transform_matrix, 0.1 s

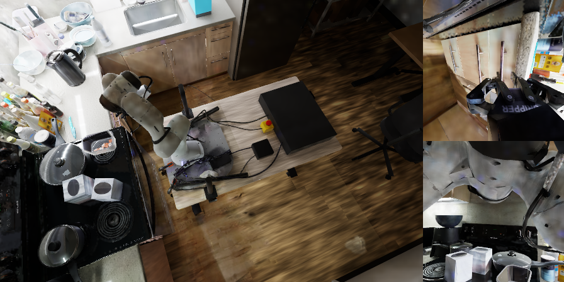R 351 -482 -94, 82 3 -57, 57 0 82, 36. Camera -43 474 1254, -13 -36 -93, -94 35 0
matrix: -0.026 0.572 0.820 0.351 1.000 0.004 0.029 -0.482 0.013 0.820 -0.572 -0.094; gripper: 0.036

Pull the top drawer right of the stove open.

matrix: -0.010 0.547 0.837 0.355 1.000 0.005 0.008 -0.491 0.000 0.837 -0.547 -0.100
